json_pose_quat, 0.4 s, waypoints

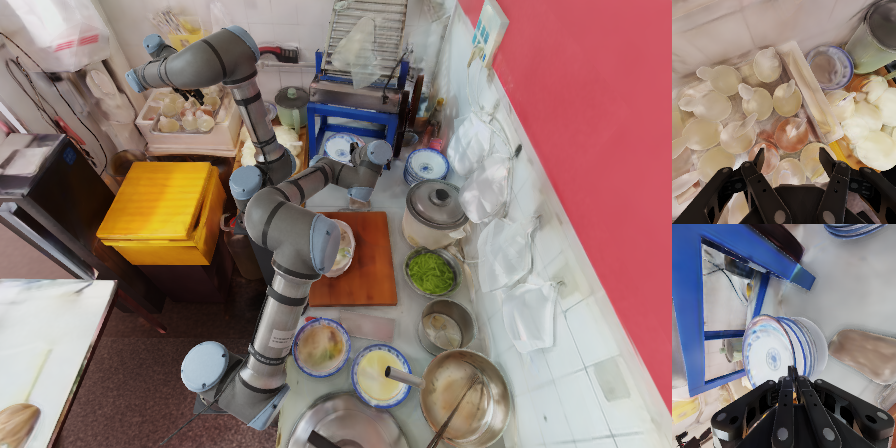R 380 469 162, -24 64 -73, 24 -69 -68, 4. L -323 828 175, 12 23 -97, 90 -43 1, 84. Camera 321 -504 1091, 0 58 -81, 100 1 0
{"right": {"position": [0.380, 0.469, 0.162], "rotation": [0.361, -0.916, -0.159, 0.066], "gripper": 0.004}, "left": {"position": [-0.323, 0.828, 0.175], "rotation": [0.068, -0.838, -0.530, -0.112], "gripper": 0.084}}

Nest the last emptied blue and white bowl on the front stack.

{"right": {"position": [0.380, 0.469, 0.144], "gripper": 0.002}, "left": {"rotation": [0.067, -0.837, -0.531, -0.112], "gripper": 0.083}}
